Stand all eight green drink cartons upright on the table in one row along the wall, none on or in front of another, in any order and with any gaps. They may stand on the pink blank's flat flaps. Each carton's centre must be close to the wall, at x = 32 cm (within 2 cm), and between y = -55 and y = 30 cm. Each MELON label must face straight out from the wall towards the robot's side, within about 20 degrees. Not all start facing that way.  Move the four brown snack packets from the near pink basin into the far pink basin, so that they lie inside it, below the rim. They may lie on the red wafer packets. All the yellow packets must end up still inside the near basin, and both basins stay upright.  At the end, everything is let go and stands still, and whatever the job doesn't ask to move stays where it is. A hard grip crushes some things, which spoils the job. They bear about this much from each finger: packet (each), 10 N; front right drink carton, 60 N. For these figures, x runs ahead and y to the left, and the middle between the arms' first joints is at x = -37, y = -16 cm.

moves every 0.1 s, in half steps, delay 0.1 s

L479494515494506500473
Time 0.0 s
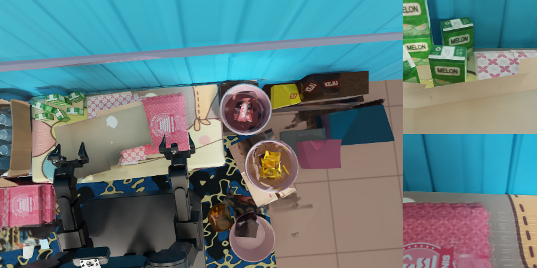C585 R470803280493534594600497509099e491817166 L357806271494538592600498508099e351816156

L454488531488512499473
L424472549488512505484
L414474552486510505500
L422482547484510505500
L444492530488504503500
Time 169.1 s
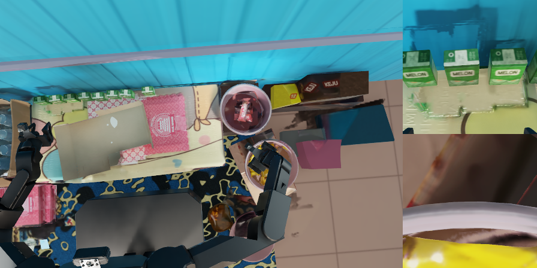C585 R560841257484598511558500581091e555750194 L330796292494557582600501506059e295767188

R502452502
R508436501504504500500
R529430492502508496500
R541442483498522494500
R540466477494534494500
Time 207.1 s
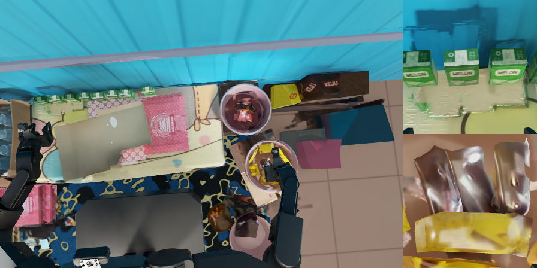C585 R576827239499600503598501518067e561732179 L330796292494557582600501506059e295767188

R504514474492498497500
R506516478492498497500
R505518486
R505520486
R501524488
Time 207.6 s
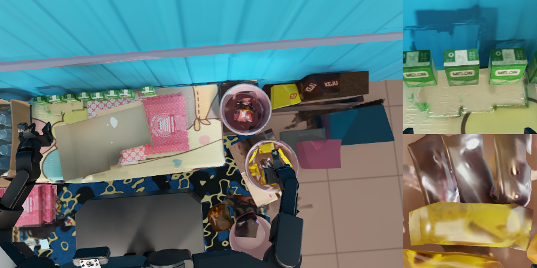C585 R577829238500600502598499518067e561732179 L330796292494557582600501506059e295767188

R497524490
R501520490
R503514490
R501510492
R501508492
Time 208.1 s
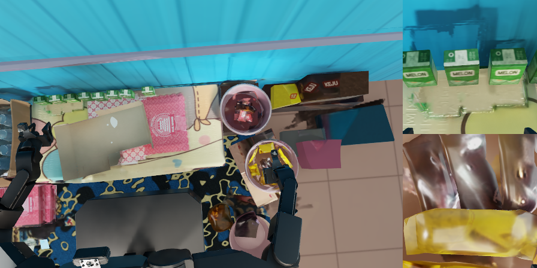C585 R577832238500600502598500518067e561735179 L330796292494557582600501506059e295767188

R501508490
R501508490
R501506490
R501504492
R500502496
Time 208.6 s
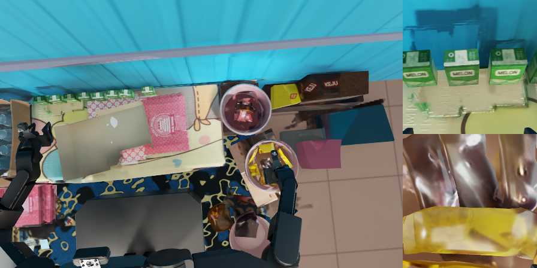C585 R577833237500600501598500518067e561735179 L330796292494557582600501506059e295767188

hold
hold
hold
R500506502500502500533
R502512504500504500533
R501520508500506500521
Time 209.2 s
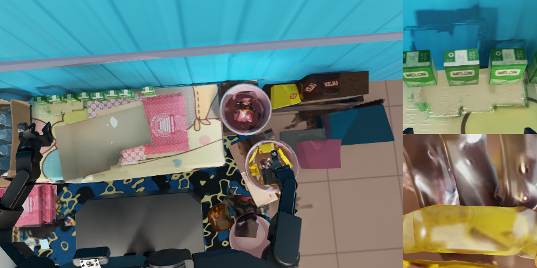C585 R577833237500600500598500518087e561736179 L330796292494557582600501506059e295767188

R503524510502508500500
R503524508502506500500
R504520504
R502516506
R502514506
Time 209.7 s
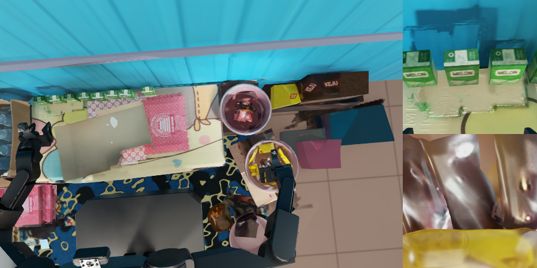C585 R578839238501600500599499514099e560742180 L330796292494557582600501506059e295767188

R500516504
R500516504
R500514504
R498508504
hold
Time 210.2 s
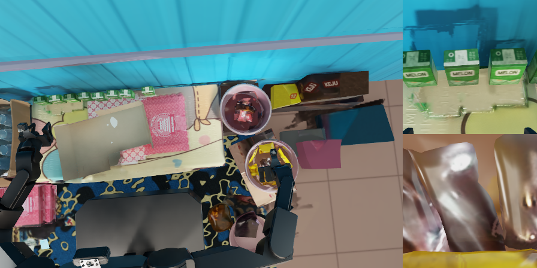C585 R578842238501600500599499514099e559745181 L330796292494557582600501506059e295767188

hold
hold
R500500502500500500495
R500500502500500500495
R500500502500500500495
R500502500500500500495
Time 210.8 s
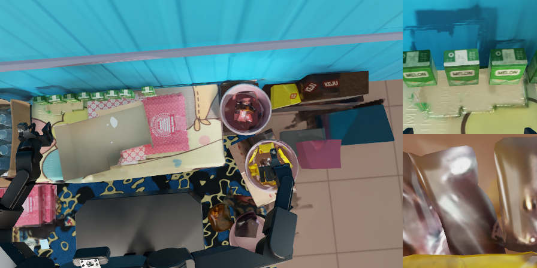C585 R578842239501600500599499514094e559745181 L330796292494557582600501506059e295767188

R500502500500500500495
R500500500500500500495
R500500500500500500495
R500500500500500500495
R500500500500500500495
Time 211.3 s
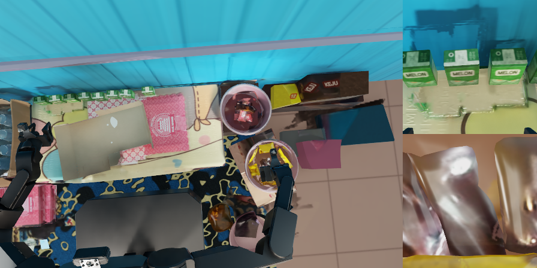C585 R578842238501600500599499514085e559745181 L330796292494557582600501506059e295767188

R500500500500500500495
R500500500500500500495
R500500500500500500495
R500492506500500500509
R499486514
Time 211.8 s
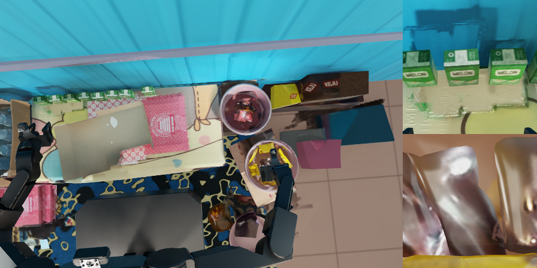C585 R578842239501600500599499514084e559745181 L330796292494557582600501506059e295767188

R499472514
R499462508
R500460504
R504460504
R510468505502502498500
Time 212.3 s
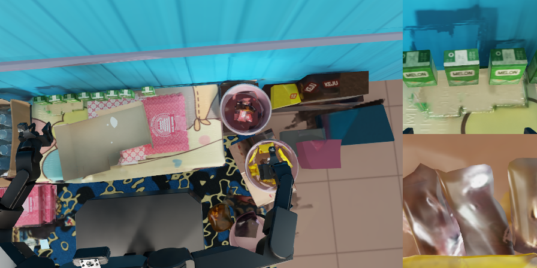C585 R576837241500600500599501515084e559744182 L330796292494557582600501506059e295767188

R507476511
R501482540510502501500
R499484570516504503500
R500484560514504503500
R492498556514504503500
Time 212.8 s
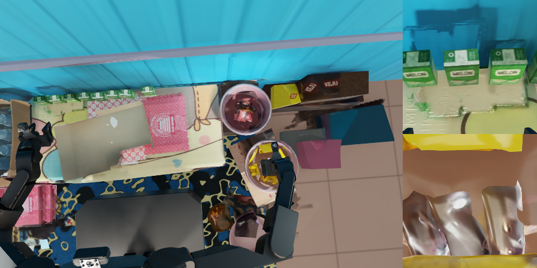C585 R577834248500600505599499514084e559744183 L330796292494557582600501506059e295767188

R498496556512502501500
R496492558512504503500
R494494552512504503500
R501496540508504501500
R499492540510504503500
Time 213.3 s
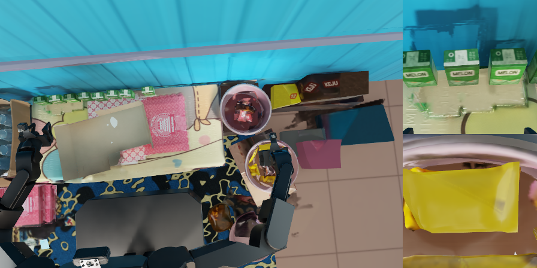C585 R575835260499599513599499512084e556750188 L330796292494557582600501506059e295767188

R497494536510502503500
R503496518
R503498514
R501502514504502500500
R499506514
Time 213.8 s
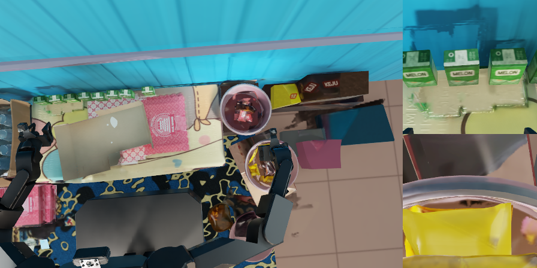C585 R575835265499599516599499512084e555752191 L330796292494557582600501506059e295767188

R497510508
R502512504
R502512504
R502508502
R500504502
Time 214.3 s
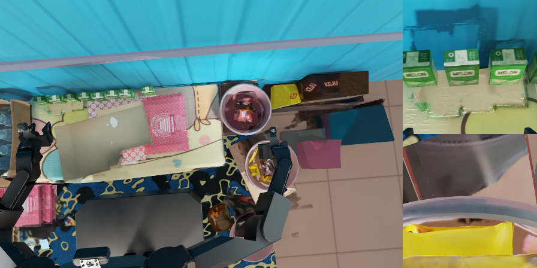C585 R575837266498598517599500511084e554754193 L330796292494557582600501506059e295767188

hold
hold
hold
hold
R500500500500500500514
R500500500500500500507
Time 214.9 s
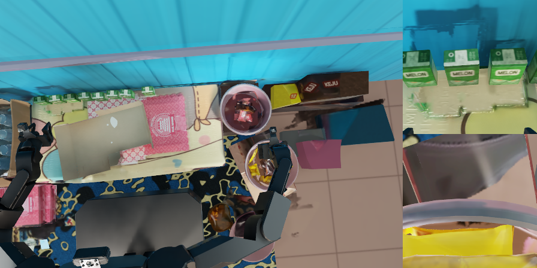C585 R575837266499598517599500511088e554755193 L330796292494557582600501506059e295767188

hold
hold
hold
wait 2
R500480500
R500460500
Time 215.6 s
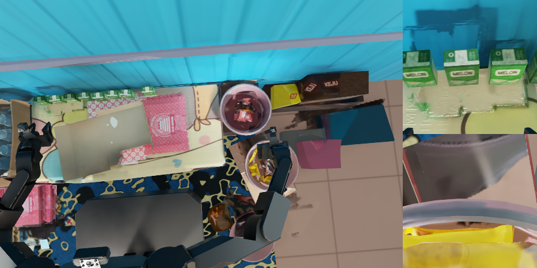C585 R575837266499599517599499511092e554754192 L330796292494557582600501506059e295767188

R504444496
R515436487
R534446468496492496500
R535462458490482497500
R540480445486478495500
